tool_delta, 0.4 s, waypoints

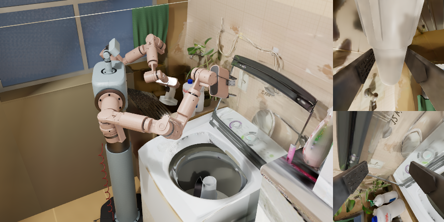R 354 770 1350, 68 51 53, -5 75 -65, 82. L 41 1026 1814, 25 65 72, -93 -4 36, 56. Camera 1603, 0 56 83, 100 0 0

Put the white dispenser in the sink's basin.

R577433511478543478500 L491451609505479529459
